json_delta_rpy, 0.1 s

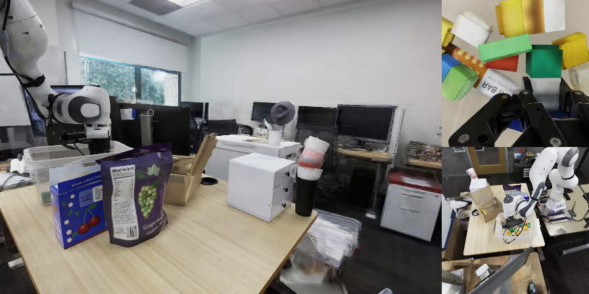R 512 236 36, -1 0 -100, 96 29 -1, 33. Camera 126 -591 351, 80 56 -21, 58 -82 4

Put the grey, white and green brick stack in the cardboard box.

{"arm": {"grip": 0.00}}
